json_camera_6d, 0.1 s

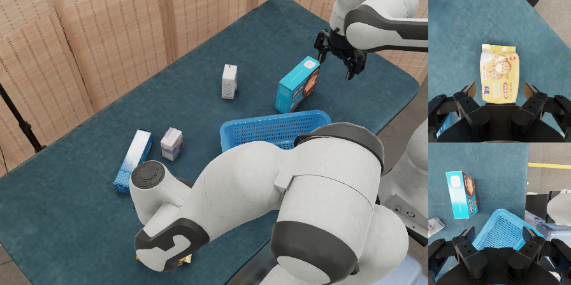R 334 -204 1190, 3 56 83, 69 59 -42, 85. L -133 246 1125, -1 56 83, -9 83 -56, 85. Camera 1174, 0 -56 -83
{"right": {"position": [0.334, -0.204, 1.190], "rotation": [0.725, -0.585, 0.364, 0.688, 0.589, -0.425], "gripper": 0.085}, "left": {"position": [-0.133, 0.246, 1.125], "rotation": [0.996, 0.077, -0.044, -0.089, 0.826, -0.556], "gripper": 0.085}}

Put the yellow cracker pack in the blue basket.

{"right": {"position": [0.334, -0.204, 1.190], "rotation": [0.725, -0.585, 0.364, 0.688, 0.589, -0.425], "gripper": 0.085}, "left": {"position": [-0.134, 0.246, 1.126], "rotation": [0.996, 0.079, -0.044, -0.090, 0.828, -0.554], "gripper": 0.085}}
